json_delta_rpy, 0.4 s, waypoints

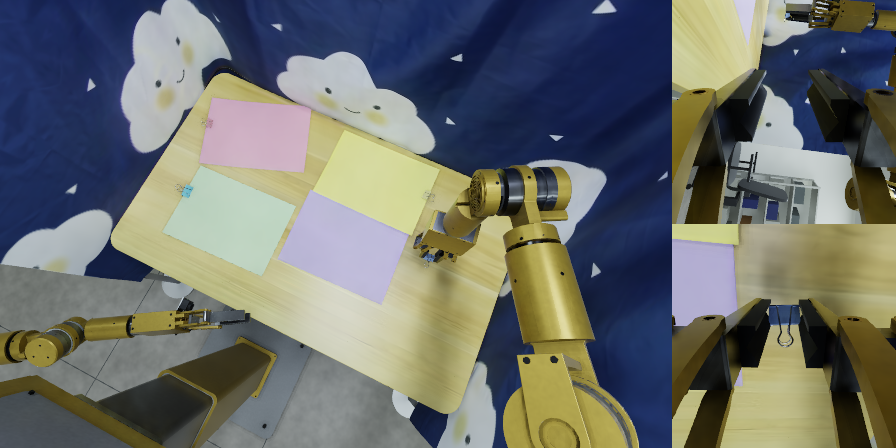R 543 -393 98, -3 -10 -99, 8 -99 10, 22. L 227 -58 96, 50 -86 0, 13 8 99, 32. Camera 333 -240 893, 22 10 -97, 43 -90 1

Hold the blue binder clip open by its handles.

{"right": {"position": {"x": -62.1, "y": 64.1, "z": 16.5}, "rotation": {"roll": -2.6, "pitch": -1.2, "yaw": -16.4}, "grip": 0.18}, "left": {"position": {"x": -1.5, "y": 0.0, "z": -2.5}, "rotation": {"roll": 0.5, "pitch": -0.3, "yaw": 0.1}, "grip": 0.37}}
